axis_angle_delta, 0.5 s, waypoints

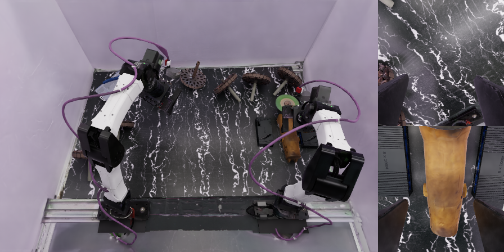R 301 -390 106, 44 0 -90, -3 -100 -1, 86. L 356 151 206, 26 -27 -93, -59 -80 6, 86. Camera -175 19 951, 51 3 -86, 0 -100 -3

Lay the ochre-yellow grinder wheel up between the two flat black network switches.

right position: 0.3 -0.4 1.7; rotation: -0.24 -0.97 0.01 2.5; gripper: 8.6
left position: 0.0 0.0 0.1; rotation: 0.03 -0.86 0.51 0.7; gripper: 8.6
